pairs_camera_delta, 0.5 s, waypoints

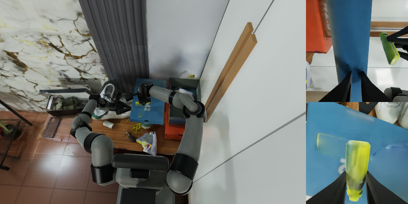R -62 2 1156, -9 51 86, -23 -85 48, 26. L -153 43 1216, 100 9 -4, 1 -50 -87, 13. Camera 1346, 1 -49 -87

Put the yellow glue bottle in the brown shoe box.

R: position x=+40 y=-39 z=+16 rotation rx=-0.5 ry=+5.5 rz=+9.4 grip=-25 | L: position x=-12 y=+3 z=-2 rotation rx=+0.0 ry=-0.6 rz=-1.1 grip=-13
